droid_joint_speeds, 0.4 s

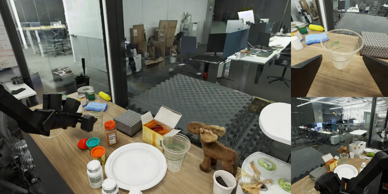R joints 33 136 76 35 16 7, 528 280 88, 88 23 -41, 26 -97 1, 86. Camera 223 -361 510, 65 61 -44, 68 -73 -1

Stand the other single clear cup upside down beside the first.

[-0.05, 0.32, 0.44, -0.10, -0.05, -0.03, 0.00]
